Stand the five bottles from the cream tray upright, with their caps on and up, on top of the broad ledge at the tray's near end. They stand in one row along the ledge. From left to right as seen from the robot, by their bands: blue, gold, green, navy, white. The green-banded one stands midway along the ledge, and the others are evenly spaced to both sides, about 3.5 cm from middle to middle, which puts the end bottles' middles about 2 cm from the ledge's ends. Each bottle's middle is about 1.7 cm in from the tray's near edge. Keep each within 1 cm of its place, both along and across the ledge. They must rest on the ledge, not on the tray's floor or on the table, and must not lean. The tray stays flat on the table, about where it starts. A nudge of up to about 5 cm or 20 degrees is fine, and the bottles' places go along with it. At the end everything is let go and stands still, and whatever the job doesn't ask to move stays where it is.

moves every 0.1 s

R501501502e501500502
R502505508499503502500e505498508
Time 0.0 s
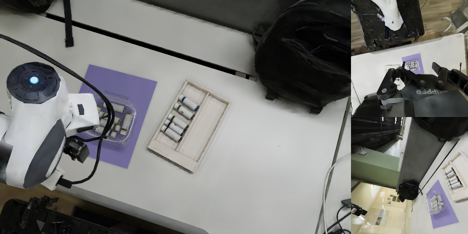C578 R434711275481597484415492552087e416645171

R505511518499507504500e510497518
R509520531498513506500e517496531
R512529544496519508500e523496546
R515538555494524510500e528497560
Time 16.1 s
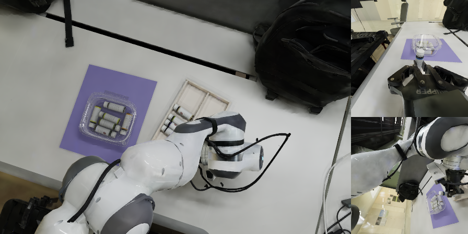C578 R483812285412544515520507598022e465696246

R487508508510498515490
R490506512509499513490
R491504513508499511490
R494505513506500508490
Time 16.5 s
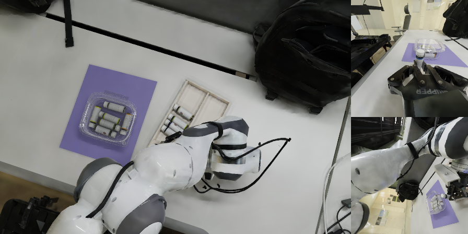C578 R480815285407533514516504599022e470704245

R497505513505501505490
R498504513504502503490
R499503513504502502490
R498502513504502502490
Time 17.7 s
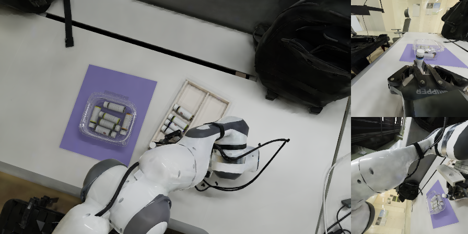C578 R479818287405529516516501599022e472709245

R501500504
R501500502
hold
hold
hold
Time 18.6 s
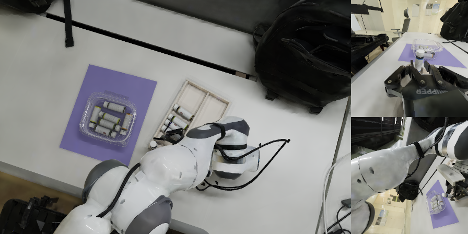C578 R479818288406529516517500599043e473709245

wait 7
R506498498499500499500
R512497497499500498500
R521494496497502493500
R529491494495503489500
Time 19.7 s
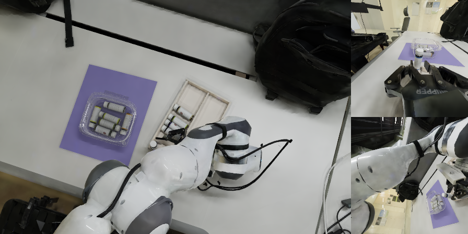C578 R483818288407532517518499598043e473708244

R529488498492504483494
R526483503489505479494
R518482509487506476495
R511482512486506475500
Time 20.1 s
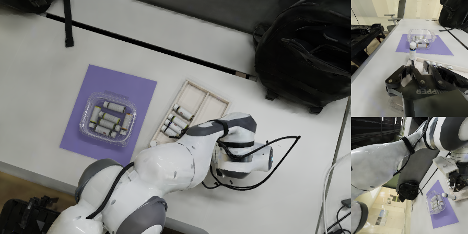C578 R494817291416551519523502597037e469702245

R506485513486506475500
R505488512486507475500
R505491510487508475500
R507492509487508475500
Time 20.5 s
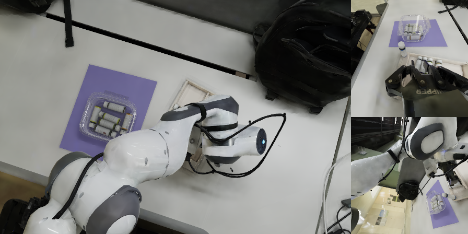C578 R498816298434573516530507595038e457692249

R507493509487508476500
R508493509487508476500
R508495509487507476500
R509496508487506475500
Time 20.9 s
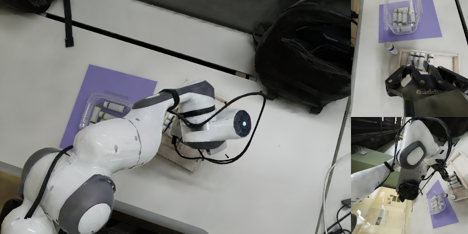C578 R502816305455588513540507591038e445688252

R510496507486506475500
R510496507486506475500
R511497508486506474500
R514500508486506474500
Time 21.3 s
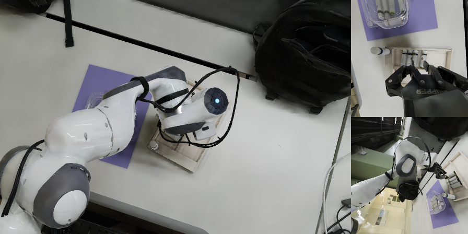C578 R504816312478597505548506588038e433688255

R515504507486506474500
R516507506486505476500
R516507504488504479500
R516506504489503480500
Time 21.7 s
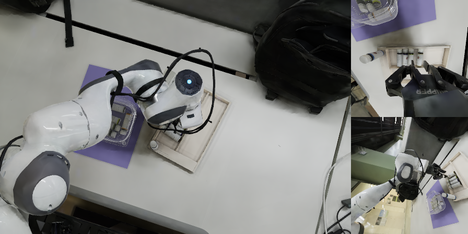C578 R505818316498600497554504584038e423692258

R516504503490503482500
R515502503490503483500
R514501504491503483500
R512501503491503483500
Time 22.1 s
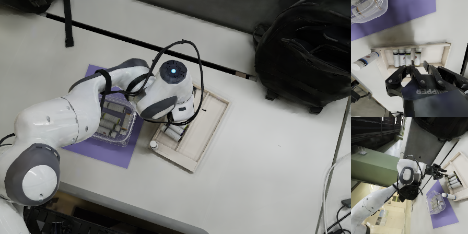C578 R507820318510599490558502582038e417698260

R510501502491503482500
R509500500492502485500
R509498499494500489500
R510495498495500492500
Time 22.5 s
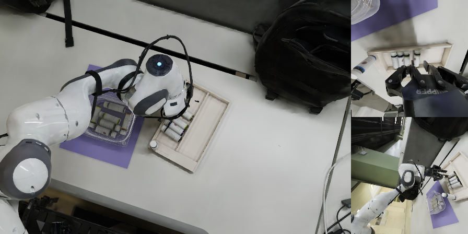C578 R506822319519597485559501580038e412704262

R511493497496500494500
R511491497497500495500
R510491497497500495500
R507493497497500496500
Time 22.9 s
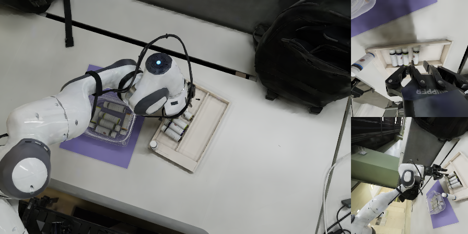C578 R509821318522596484559500580038e412704262

R503497498498500497500
hold
R499501498
R499501498
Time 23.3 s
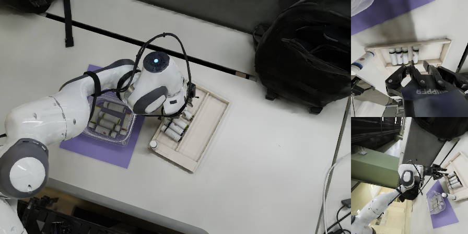C578 R509820318524595483559500581038e411705262

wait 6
R498503498
R497505497500499501500
R496506497
R496509497
R496511497
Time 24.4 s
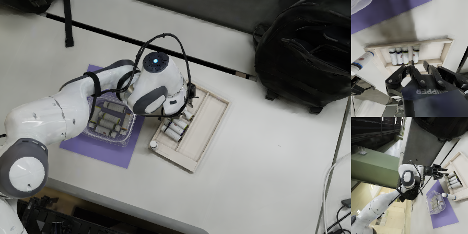C578 R509821318525595482559500581038e411705262

R496511497
R497513498
R498513499
R499513500
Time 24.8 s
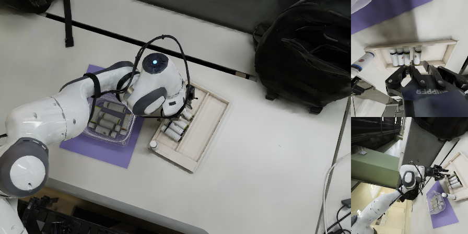C578 R509823317524595481559501581038e410707262

R499514501
R500515503
R501514504503499501500
R501515505503499501500
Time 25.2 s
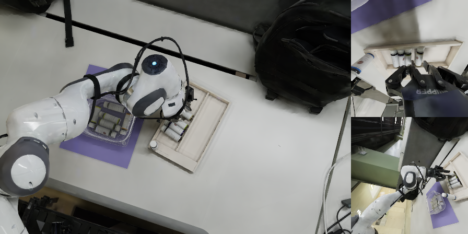C578 R508825316524595480559502581038e410708262

R502515506503499501500
R502514507504499501500
R502513508504499501500
R502513508504500501500
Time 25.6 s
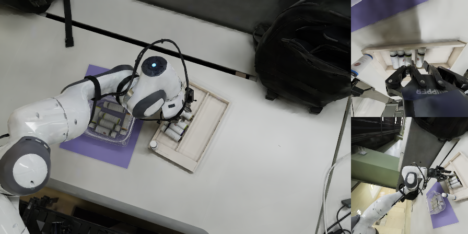C578 R508827315525595480558502581038e410709263

R501511508504500501500
R501510508504500502500
R501510508504500502500
R501510508504500502500
R500510508504500502500
R500509508504500502500
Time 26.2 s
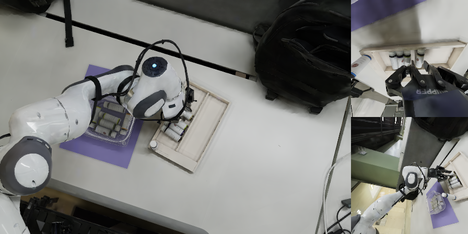C578 R509828316525595481558501581038e411709263

R500508507503500502500
R500506505
R501503503
hold
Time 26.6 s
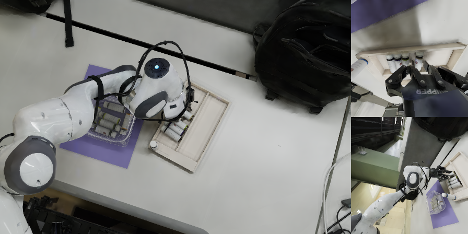C578 R509831317523596482559501581038e413710263

hold
R500498500
R500498500
R500498499
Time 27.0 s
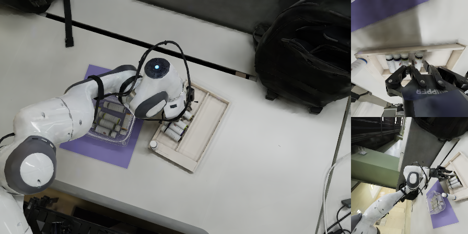C578 R509831317523596483558501581038e413710263

R500498499
R500498499
R500498499
R500498499
R500498499
R500498499
R499498499
R499498499
R499499499
R498499499
R498499499
R498499499500500500462
R498499499500500500462
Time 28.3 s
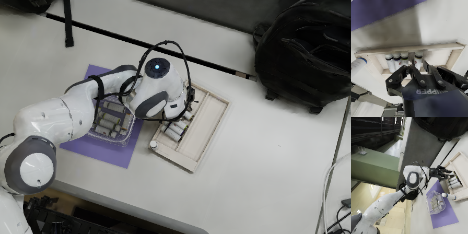C578 R509830317524596483558500581029e413710263

R498499499500500500464
R498499499500500500477
R498499499500500500477
R499499499500500500478
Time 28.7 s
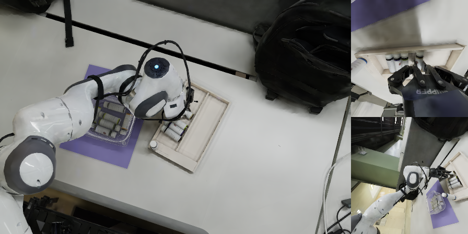C578 R509830318524596483558500582022e412710263

R500499498
R500499498
hold
hold
R499495501
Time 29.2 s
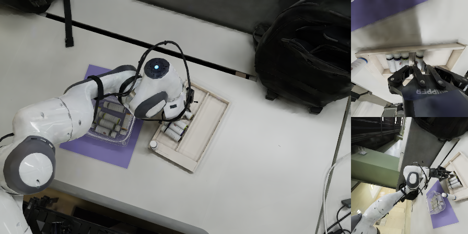C578 R509830317524596483558500581022e412710263

R499491502
R499485502
R499480501
R498474500
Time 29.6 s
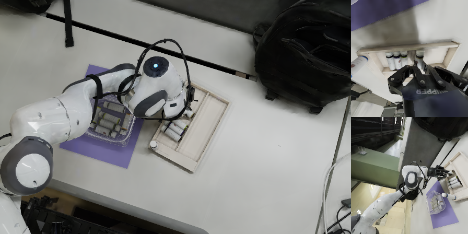C578 R510827318525595484558499582022e411708263

R497470498
R496477497
R496485496
R496493496
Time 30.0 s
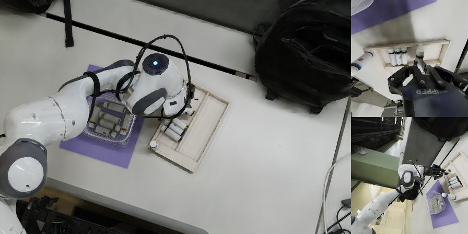C578 R509820319524596485558498581022e410705262

R498498496
R500499497
R501499498
hold
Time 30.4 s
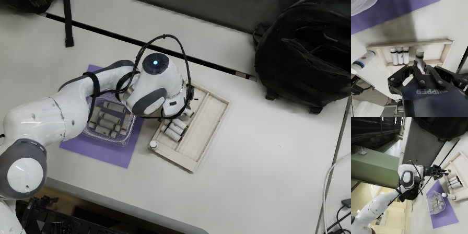C578 R509820317524596483558500582022e410704261

hold
R500499502
R500499502
R500500502
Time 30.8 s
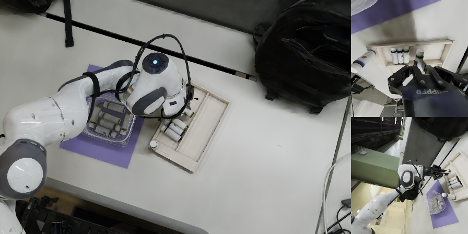C578 R509820317524596483557501582022e410704261

hold
hold
hold
hold
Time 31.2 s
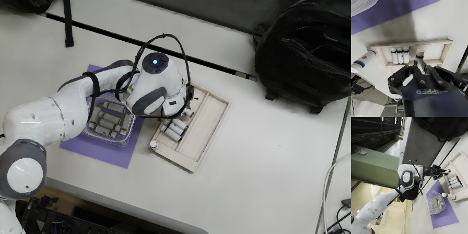C578 R509820317524596483558500582022e410704261

hold
hold
hold
hold
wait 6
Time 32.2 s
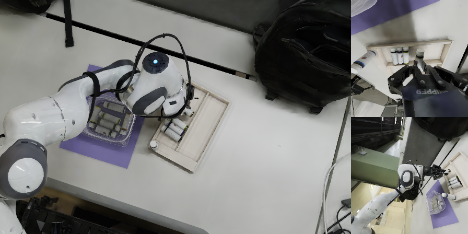C578 R509820318523596483558500581022e411704261

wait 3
R501497497502499505490
R501493494504498510490
R499490488507496517490
R495486483510494524490
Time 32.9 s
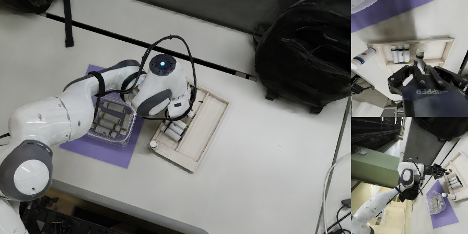C578 R510820316517597484557504582022e415701261

R490484479513493528490
R485484477515493530490
R480485476516493529490
R477487477516493529490
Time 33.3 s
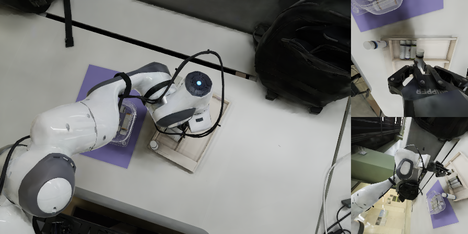C578 R510816308491599493550510586022e428690257

R475490477516494528490
R475492478516494527490
R476494479516494527490
R477495480516494526490
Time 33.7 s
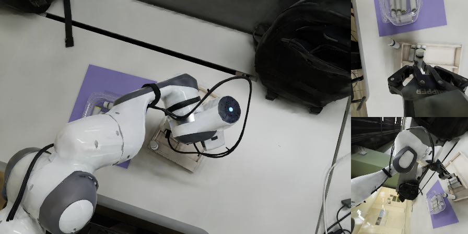C578 R505813300465594502542513590022e440685251

R478496481516495526490
R478496483516495526490
R479496485516495526490
R481497488516495526490
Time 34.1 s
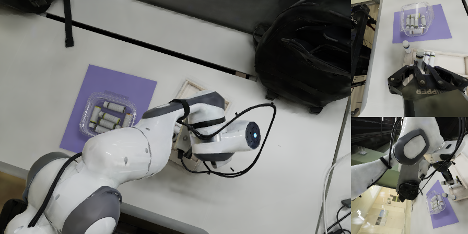C578 R499811291441580509533514593022e451684247

R482499490516496525490
R483504490516496525490
R482511491515496525490
R481516492515495525490
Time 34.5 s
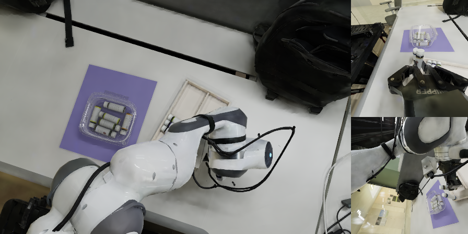C578 R494807285421560514525511596022e462688243

R482520495515496525490
R483523499515496524490
R488521504512498518490
R491522508511498515490
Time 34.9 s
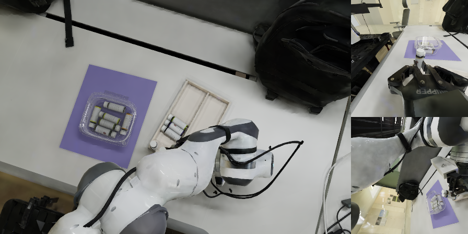C578 R489810281409540514518507598022e472699242

R493521510510499512490
R493518512509499510490
R495518511508501507490
R497519511507502504490
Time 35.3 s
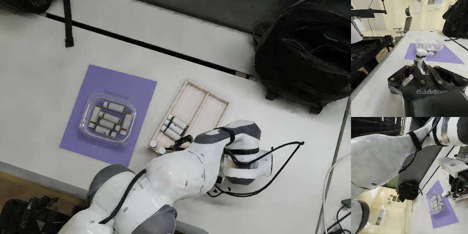C578 R488813281406532513515505599022e476706241

R498518510506502503490
R497518510506502502490
R497518509505503502490
R497516509505503502490
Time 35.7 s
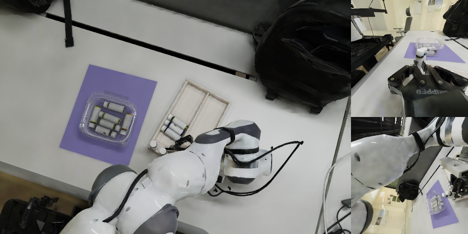C578 R488816281406531512514505599022e477709241

R497514509505503502490
R497512509505503502490
R497511509506503502490
R497510509505503502490
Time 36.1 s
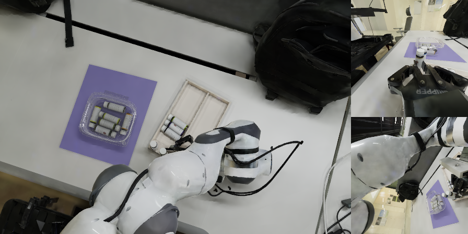C578 R488816282406531512514504599022e477710242

R496510509505503502490
R497510507504503502490
R498508504503502501490
R499504502
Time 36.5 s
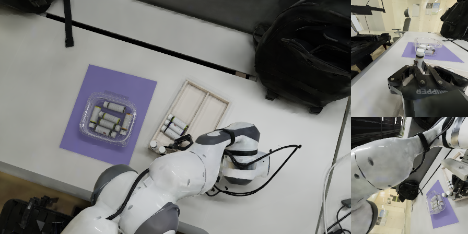C578 R487819283406529516517501599022e477713242

hold
hold
hold
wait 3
R500501500500500499522
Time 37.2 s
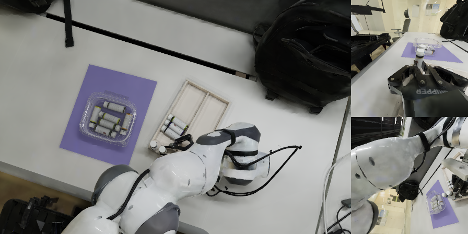C578 R487819284406528516517500599022e477713242

R500500500500500499522
R500500500500500499522
R500500500500500499513
hold
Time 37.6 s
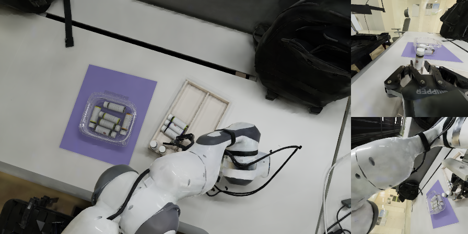C578 R487819284406529517517500598044e477713242

hold
hold
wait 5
R505497498
R511496497499500499500
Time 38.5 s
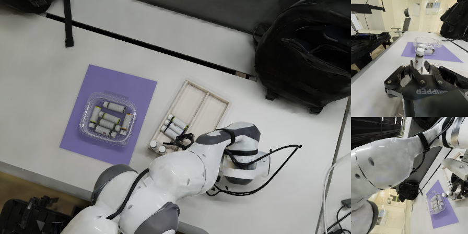C578 R488819284406530516517500599044e477712242

R520493496496501495500
R527491495494501491500
R527489499490501485480
R523488503486501481480
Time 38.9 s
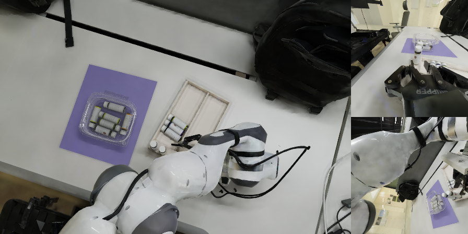C578 R496817283410540517519501598034e476709242

R515489507484501479482
R508490507482501478500
R504493507481501478500
R504495505481501478500
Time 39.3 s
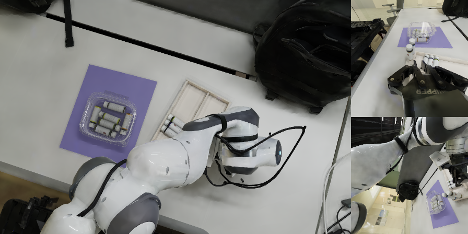C578 R501815289422562512523509597024e466699246

R504497505482502478500
R505498505482502478500
R505499505482502478500
R504500506482502478500
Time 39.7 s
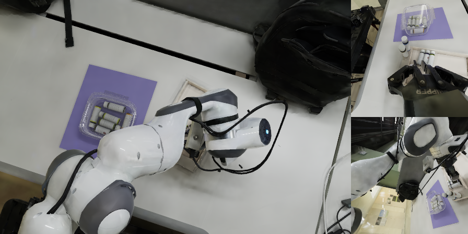C578 R504814294439579504528517594024e454693251

R504501508482502478500
R504502508482502478500
R503504509482503477500
R503505509482503477500
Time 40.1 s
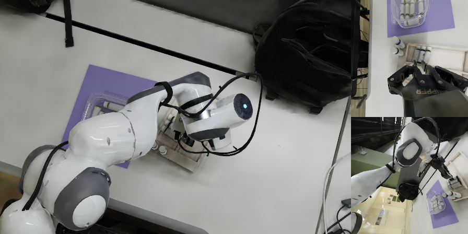C578 R505814299458591493535523591024e442691254

R501507508482503476500
R500510508481502476500
R498513504482502476500
R499516501482502477500
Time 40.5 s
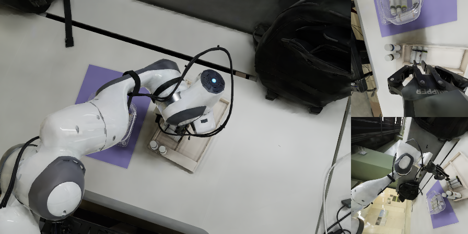C578 R502815304477596482544527586024e430692257

R501516498485501481500
R503515495486501482500
R505513493487501483500
R505511492487501483500
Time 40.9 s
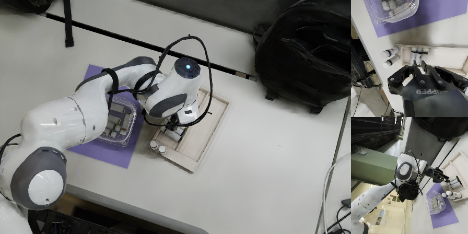C578 R500818305491596473549528583024e421696259

R505509492488501485500
R504508492488501485500
R504508492488501484500
R506507492490501487500
